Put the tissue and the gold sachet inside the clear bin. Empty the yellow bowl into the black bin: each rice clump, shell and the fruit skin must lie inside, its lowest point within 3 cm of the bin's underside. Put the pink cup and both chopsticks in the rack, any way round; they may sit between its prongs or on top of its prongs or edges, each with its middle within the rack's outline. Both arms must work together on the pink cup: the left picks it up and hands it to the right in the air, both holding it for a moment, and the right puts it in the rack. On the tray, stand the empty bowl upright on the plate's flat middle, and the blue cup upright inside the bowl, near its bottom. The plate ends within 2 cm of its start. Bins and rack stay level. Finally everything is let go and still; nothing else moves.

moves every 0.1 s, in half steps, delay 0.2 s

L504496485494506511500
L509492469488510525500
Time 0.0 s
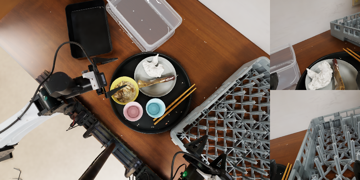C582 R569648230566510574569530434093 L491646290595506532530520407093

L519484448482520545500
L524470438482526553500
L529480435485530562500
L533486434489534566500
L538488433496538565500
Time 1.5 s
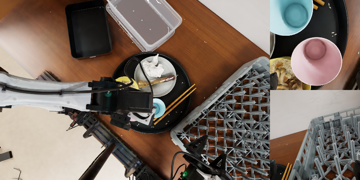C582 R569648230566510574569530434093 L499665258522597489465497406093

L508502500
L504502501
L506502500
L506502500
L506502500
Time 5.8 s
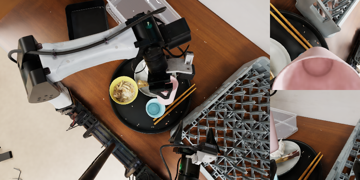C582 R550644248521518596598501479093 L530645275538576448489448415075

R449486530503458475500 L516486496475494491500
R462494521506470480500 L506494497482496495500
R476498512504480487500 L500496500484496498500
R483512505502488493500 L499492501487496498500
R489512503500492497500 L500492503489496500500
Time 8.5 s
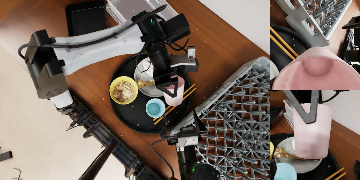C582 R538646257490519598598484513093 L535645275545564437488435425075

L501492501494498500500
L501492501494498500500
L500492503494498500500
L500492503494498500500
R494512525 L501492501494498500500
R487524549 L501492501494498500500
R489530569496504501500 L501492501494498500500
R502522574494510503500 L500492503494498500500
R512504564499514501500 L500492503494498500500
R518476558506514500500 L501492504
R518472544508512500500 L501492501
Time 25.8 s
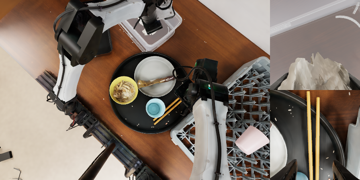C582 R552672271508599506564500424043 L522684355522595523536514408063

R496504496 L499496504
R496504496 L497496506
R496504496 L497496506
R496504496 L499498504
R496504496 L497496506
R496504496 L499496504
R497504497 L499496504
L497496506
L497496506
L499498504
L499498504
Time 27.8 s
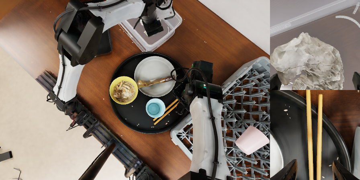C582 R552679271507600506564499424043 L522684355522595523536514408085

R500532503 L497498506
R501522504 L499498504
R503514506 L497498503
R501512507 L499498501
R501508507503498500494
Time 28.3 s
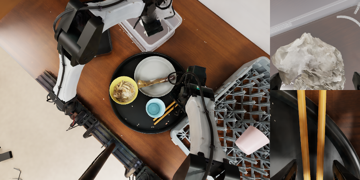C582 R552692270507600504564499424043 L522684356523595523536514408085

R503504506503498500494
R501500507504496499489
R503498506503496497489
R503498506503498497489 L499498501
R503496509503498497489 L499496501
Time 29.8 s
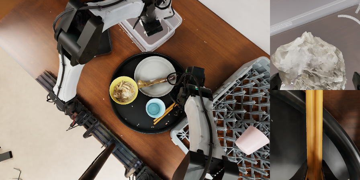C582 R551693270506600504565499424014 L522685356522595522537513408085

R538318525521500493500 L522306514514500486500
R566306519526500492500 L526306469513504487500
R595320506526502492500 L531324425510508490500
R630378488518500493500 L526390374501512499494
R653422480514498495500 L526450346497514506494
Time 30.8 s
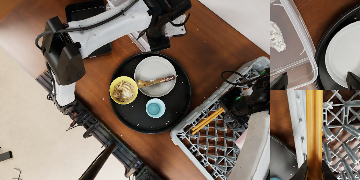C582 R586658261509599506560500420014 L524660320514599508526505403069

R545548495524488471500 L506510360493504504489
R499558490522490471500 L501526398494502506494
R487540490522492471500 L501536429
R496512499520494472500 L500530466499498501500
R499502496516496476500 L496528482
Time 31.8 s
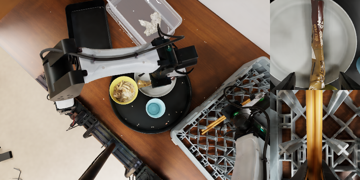C582 R600677259530591528564502423014 L525672291506600501522500402053

R509496497499498493500 L500504494
R507496496499498493500 L500504494
R507496496497498494500 L500504494
R507496496497498494500 L500504494
R509496497499498493500 L499504496
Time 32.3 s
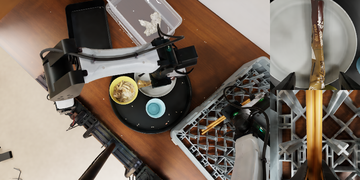C582 R600677259531591528564502423014 L525672291506600501522500402053

R507496496497500494500 L499502496
R507496496 L499502496
R507496496497500494500 L501502496
R509496497 L501502496
R509496497 L501500496
R507496496 L501500496
R507496496 L501500496
R507496496 L501500496
R507496496 L501500496
R507496496
R507496496
R507496496
R506496497
R506496497
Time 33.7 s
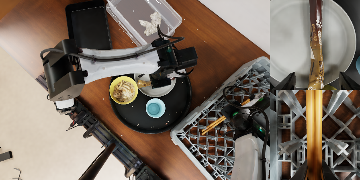C582 R600677259531591528564501423014 L525672290506600501521500402053

R507496496
R506496497
R506496497
R506496497
R506496497
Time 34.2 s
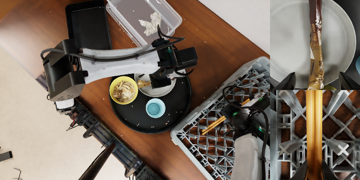C582 R600677259532591527565500424014 L525672290506600501521500402053

R506496497501500499514 L501520501
R504496499501500499512 L503540503
R504496499501500499507 L500568503
R504498496501502499506 L492586500
R504498496501502499506 L487576498
R504498496501502499506 L486560500
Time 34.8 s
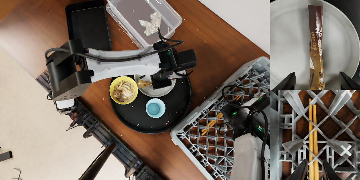C582 R600677259532591528565500424019 L526679290508600501521499402053

R504498496500502500506 L492538500
R504498496500502500506 L493528501
R506498497500502500506 L493522501
R504498496500502500506 L493520501
R504498496500502500506 L493514501500502503495
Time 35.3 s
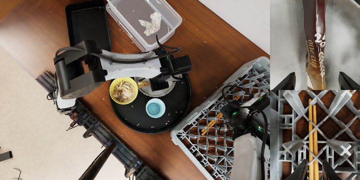C582 R600677259532590528565500424019 L526688290507600501521499402053

R506498497500502500506 L493510501500502503495
R506498497500502500506 L493508501500502500495
R506498497500502500506 L493506501500502500495
R506498497500502500506 L493506501500502500495
R504498496500502500506 L494504503500502500495
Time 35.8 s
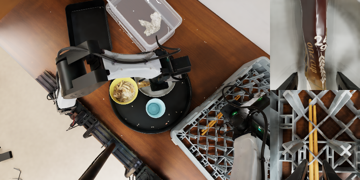C582 R600677259532590528565500424019 L526690290506600501521499402047

R506498497500502500506 L494504503500502500495
R506498497501502499506 L494502503500502500495
R506498497501502499506 L494502503500502500495
R504498496500502500506 L494502503500502500495
R504498496500502500506 L494502503500502500495
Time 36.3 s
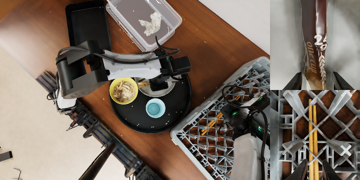C582 R600677259532590528565500424019 L525690290506600500521499402037

R506498497500502500506 L494502503500502500495
R506498497500502500506 L497502503500500500495
R506498497500502500506 L499500504500500500495
R506498497500502500506 L500498503501500499495
R506498497500502500506 L500498503501500499495
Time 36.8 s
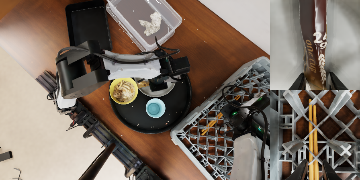C582 R600677259532590528565500424019 L525691290505600500521499402028

R506498497501502499506 L499498504500500500495
R504498499501500499506 L500498503500500500495
R503498497500502500506 L500498503500500500495
R503498497500502500506 L500498503501500499495
R504498499501502499506 L500498503501500499495
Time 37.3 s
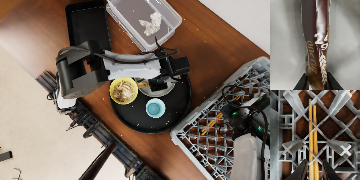C582 R600677259532590528565500424019 L525691290506600500521499402022

R507444502504500496506 L508460506501500496508
R511390506506502494506 L518420507502500493500
R480364494504498496500 L527366510503500489500
R456352489509494494500 L541322513506500483500
R408392477504486501500 L538308533507506479500
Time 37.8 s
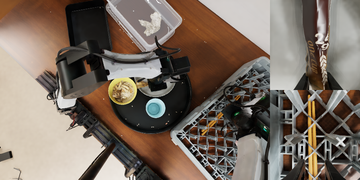C582 R599672257530592524565499424025 L523688289501600499520499402021

R379434470498482507500 L530316551507510479500
R356462467494478514500 L509366592510526482500
R346478457490480518500 L490408636512538483500
R365480464494484517500 L471446662513548487500
R379480470497488514500 L466462666516558490500
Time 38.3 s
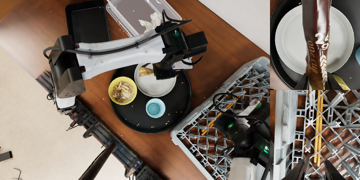C582 R582656248525595520571496429025 L526661295504600501515500401021

R406490477500492511500 L465478662517564495500
R424498482500496511500 L464490655517566500500
R445504489501498510500 L461494655517566503500
R458508494503500509500 L460490656517566503500
R467510498503500509500 L460494659518566505500
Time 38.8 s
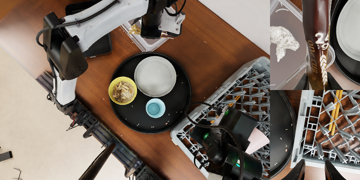C582 R560653240516597515578497438025 L518655332510599508485509402021

R473512501504500507500 L460498659520566506500
R477510505504500507500 L464532647520562506500
R479508507503500506500 L468562637520558506500
R480504508504500507500 L478596586513542507500
R482504507504500507500 L484618544506528506500
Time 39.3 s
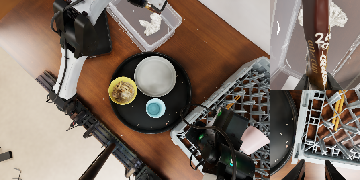C582 R558656239515598513578497438025 L510659364511598514452518414021

R482504507503500506500 L484612504498516507500
R482504507503500506500 L486592491494510506500
R482504507503500506500 L492554494497504503500
R482504507503500506500 L493538498
R483504505503500506500 L492530497
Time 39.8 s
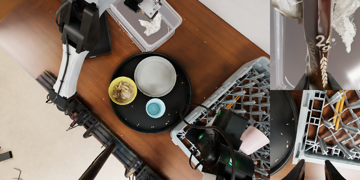C582 R557656239515598513578497438025 L508681372511598516439520423021

R486504505503500506500 L493526498
R487504504503500506500 L492520497
R487504504503500506500 L492518497
R487504504503500506500 L493514498
R487504504503500506500 L494510500
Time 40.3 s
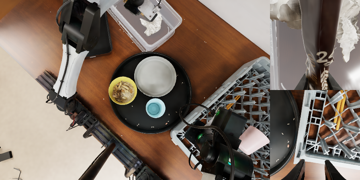C582 R557656240515598514578497438025 L508685372511598516439520424020

R487504504503500506500 L493510501
R487502504503498506500 L493510501
R490500504 L493510501
R493500504 L493510501
R494500503 L493510501
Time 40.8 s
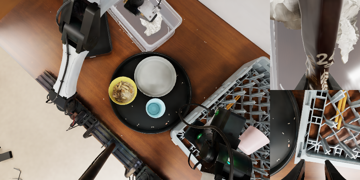C582 R556656240514598514578498437025 L508685372511598516438519424020

R494498503 L494510500
R496498501 L494510500
R496498501 L494510500
R496498501 L494510500
R496498501 L494508500
R496498501 L494508500
R496498501 L496508501
L496508501
L496508501
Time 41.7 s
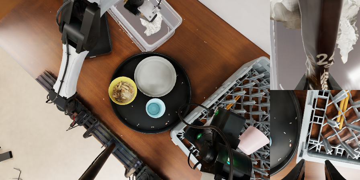C582 R556656240513598514578499438025 L507685372511598516438519424020

L496508501
L496506501
L496506501
L496504501
L496504501
L496504501
L496504501
L496504501
L496504501
L496504501
hold
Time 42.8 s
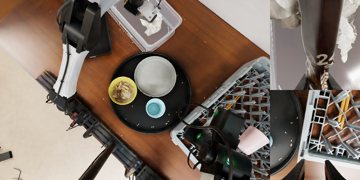C582 R555656240513598515579499438025 L507686372510598516438519424020

hold
hold
hold
hold
hold
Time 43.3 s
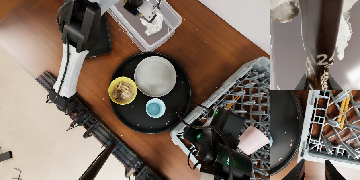C582 R555656240513598515579499438025 L507686372510598515439518423020

hold
L500498500500500500525
L500498500500500500525
L500498500500500500512
hold
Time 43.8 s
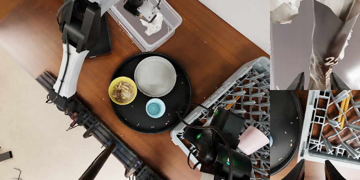C582 R555656240513598515579499438025 L507686372510598515439518423038

hold
hold
L504462504501500499500
L506424509503500497500
L511374511506500494500
L515342513509500492500
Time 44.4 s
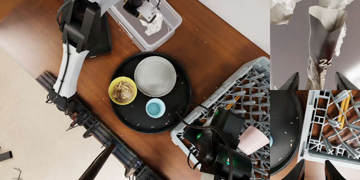C582 R555656240513598515579499438025 L506685371508599513438515423044

L510348462502494490500
L507372412495486489500
L498410366485478490495
L502418342485472487495
L502434327482468490495
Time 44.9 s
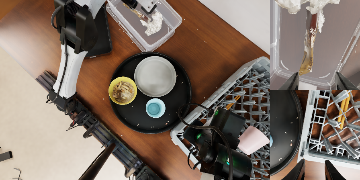C582 R555656240513598515579499438025 L502665364506600507441509419043

L500452327480466491500
L494466327477462497500
L490470326477460500500
L487472326479460504500
L484474326480458505500
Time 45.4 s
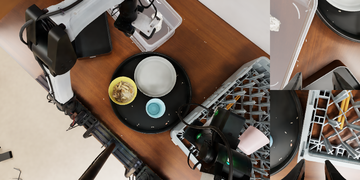C582 R555656240513598515579499438025 L498659330502600492456494410038

L488500341484460507500
L492524357486460508500
L497544400489468505500
L502552436491474503500
L503538466497482500500
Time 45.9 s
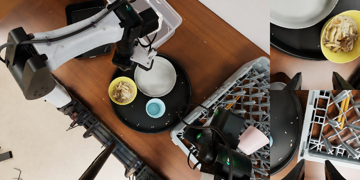C582 R555656240513598515579499438025 L493663298495598479476479405038

L505526479499490499500
L507514487499494496500
L507510490499496496500
L506504489
L507498490
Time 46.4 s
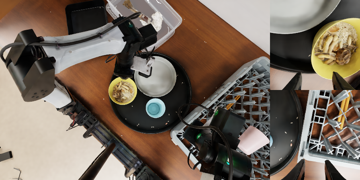C582 R555656240513598515579499438025 L492672294494597477486477404038

L507496490
L509496492
L509496492
L509496492
L509496492
L509496492
L506496492
L504496493
L503496494
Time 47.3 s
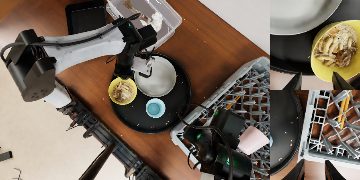C582 R555656240513598515579499438025 L493672293495597477487476404038

L503496494
L501496496
L503496497
L503496497
L503496497
L503496497
L503496497
L503496497
L503496497
L501496499
L501496499
L500496500
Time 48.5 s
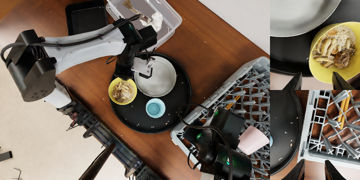C582 R555656240513598515579499438025 L493672293495597476487476404038

L500496500
L500496500
L494518500
L490542498
L487552498
L489554500
L491544503
L490540501
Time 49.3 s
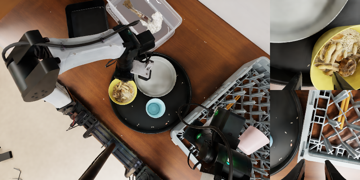C582 R555656240513598515579499438025 L493679292498597477486477404038

L490530501
L491524503
L491516503499500504491
L493512504499500504491
L493510504499500504482
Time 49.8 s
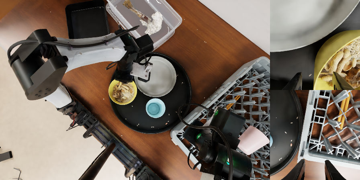C582 R555656240513598515579499438025 L492684292498597477486477404036

L493510504499500504482
L493508504499500504485
L493508504499500504489
L496506504500500503492
L496506504
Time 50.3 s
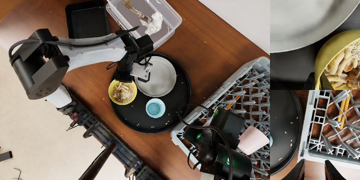C582 R555656240513598515579499438025 L492685292497597477486477404008

L496506504
L496506504
R479502515501500499540 L501468507501500499497
R454504530501500499540 L508430511504500496497
R417504558506500497540 L502384531510502493497
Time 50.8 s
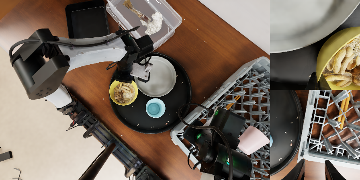C582 R555656240513598515579499438025 L492685292497597477486476404004

R397504578509504494528 L503350555519502485497
R391508589509508494516 L479366599531504481497
R395512590509514494500 L454400634540508481497
R425526567506516494500 L427442652543512489497
R451538547504516493500 L416462654544516494497
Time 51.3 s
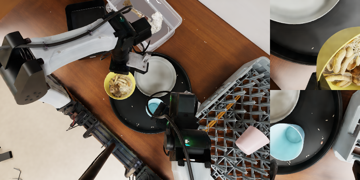C582 R532657253510598519585502447092 L488666299498598481487481403004

R483540522502516493500 L414466659545518495497
R496542510499512493500 L416464660545520495497
R507540499496510493500 L413462657545522498497
R510542493493508493500 L416460660544522499497
R510534493493506493500 L419464652545520498497
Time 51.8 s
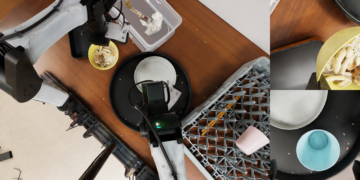C582 R522662261511597523583504444092 L472664329504600505486505401004

R510528493493504493500 L419474643545520498497
R510524493494504494500 L436466609557518495497
R511522495494504494500 L455458577565516492497
R510522496494504494500 L477460531565512490497
R510522496494504494500 L488452514567508488497
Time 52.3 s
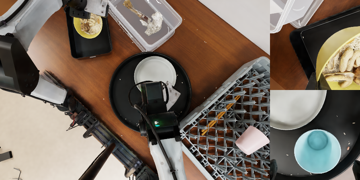C582 R522663261512597522582503443092 L457660360510591541482542411004

R510522496494504494500 L491456506564506485497
R510522496494504494500 L490470501558504485497
R510522496494504494500 L486480497553502488497
R509518494494504494500 L487482496550500488497
R507510496 L486488494543500489497
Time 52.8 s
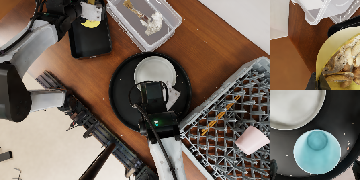C582 R522664261512597521582502443092 L455655365521559578485580443004

R504504499 L483494494538500491497
R503502497 L482492495535500491497
R501504499 L482496495534500492497
R501504499 L480496494531500492497
R501504499 L479490493530500491497
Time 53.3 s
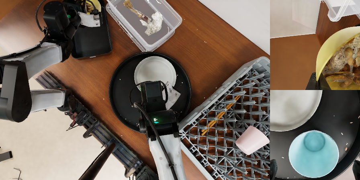C582 R523666261514597520581500442092 L453653365525527593493596474004

R501504499 L480478494530500491497
L482466495528500489497
L484466498521500490497
L484468501517498492497
L487476501511498495497
